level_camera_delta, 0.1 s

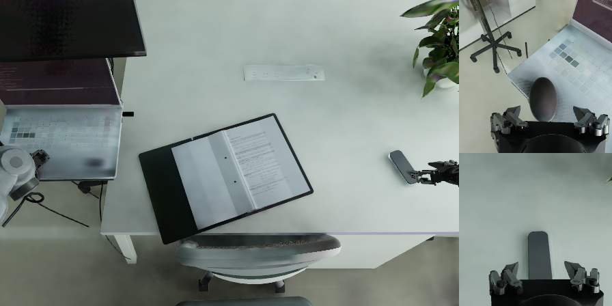R 581 1024 487, -21 81 54, 94 0 35, 78. L -544 897 421, -41 82 40, 69 -1 72, 89. Camera 1095, 0 88 47, 100 0 0

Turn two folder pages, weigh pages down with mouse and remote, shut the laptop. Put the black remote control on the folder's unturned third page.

R495525515499497499501 L482524509499497500501
